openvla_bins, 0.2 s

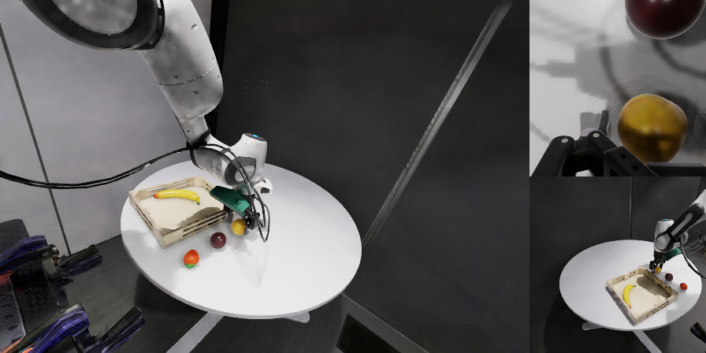R -98 186 743, -20 88 44, -79 -41 45, 78. Camera 532, 20 -88 -44

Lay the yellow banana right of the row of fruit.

128 126 127 128 128 128 228
